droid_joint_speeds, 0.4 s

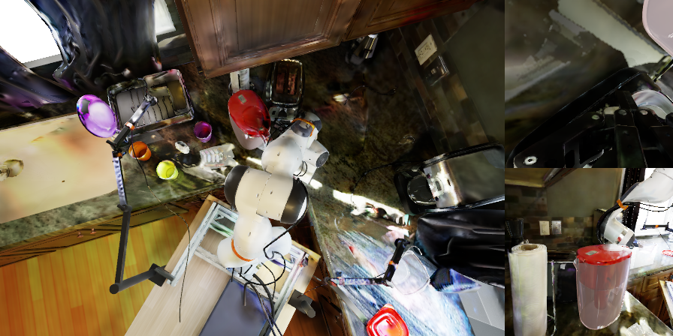R joints 42 13 -36 -140 100 132 -89, 515 181 39, 34 71 -62, -31 70 64, 1. Camera 37 39 1354, 18 10 -98, 50 -86 1

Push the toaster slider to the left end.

[-0.15, -0.33, -0.15, -0.13, -0.47, 0.00, 0.16, 0.99]
